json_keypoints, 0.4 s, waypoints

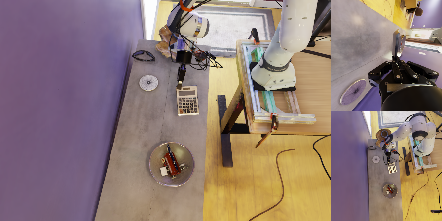R 449 123 132, 13 84 -52, -6 53 85, 10. Camera 502 736 1058, 1 -46 -89, -100 -3 1
{"arm": {"points": [433.2, 21.9, 194.5, 449.5, 115.4, 119.6, 447.8, 131.1, 144.6]}}

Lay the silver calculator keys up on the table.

{"arm": {"points": [439.7, 79.0, 143.3, 459.5, 175.9, 74.6, 458.0, 186.3, 91.6]}}
